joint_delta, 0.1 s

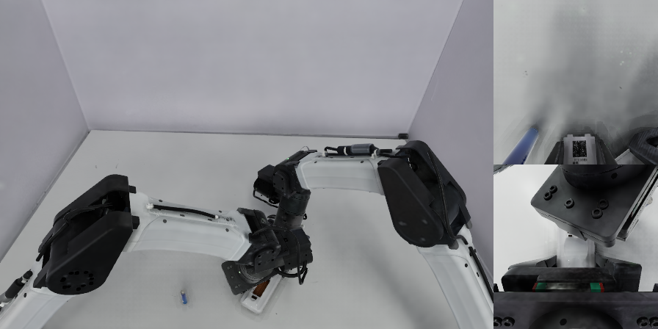R joints 44 134 101 -66 -25 72, 242 -66 17, -40 21 -89, 50 87 -2, 50. L joints -70 133 102 -55 -25 -99, 223 -1 16, 41 11 -91, 45 -89 10, 24. Camera -165 1 671, 76 0 -66, 1 -100 2

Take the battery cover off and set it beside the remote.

R507504497507509507489 L490475546436509495494
